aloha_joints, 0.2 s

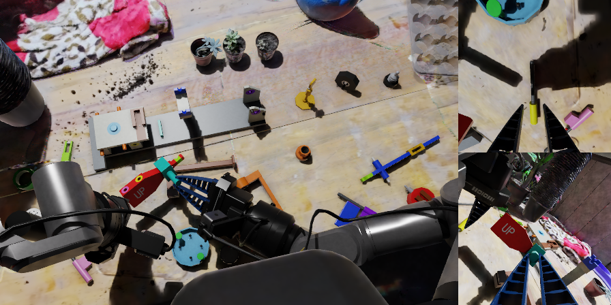R joints -42 -55 87 -126 62 42 -22, 335 49 111, 64 75 -13, 66 -46 59, 13. L joints -91 73 -95 -130 -96 -66 -49, 272 199 47, 0 0 -100, -88 48 1, 27. Camera 144 -7 841, 30 -6 -95, -21 -98 0
[-1.583, 1.282, -1.651, -2.269, -1.680, -1.146, -0.861, 0.27, -0.735, -0.958, 1.513, -2.202, 1.076, 0.738, -0.380, 0.13]

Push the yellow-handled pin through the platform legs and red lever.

[-1.560, 1.257, -1.668, -2.255, -1.718, -1.128, -0.875, 0.27, -0.735, -0.958, 1.513, -2.202, 1.076, 0.738, -0.380, 0.00]
